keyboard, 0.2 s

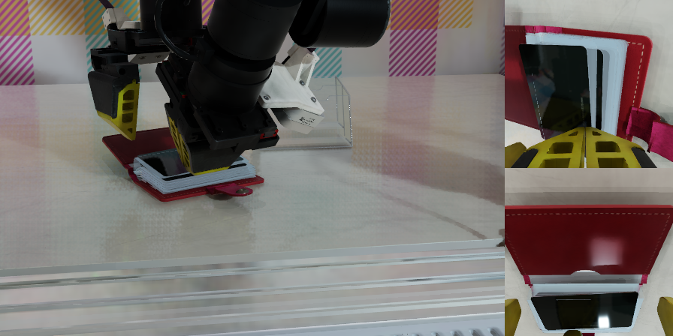R -73 149 631, 2 100 -3, 83 0 56, 92. L -51 169 571, -31 81 49, 45 58 -68, 0. Camera 197, 0 30 95, 100 0 0

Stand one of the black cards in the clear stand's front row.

R> a1 f1 s1
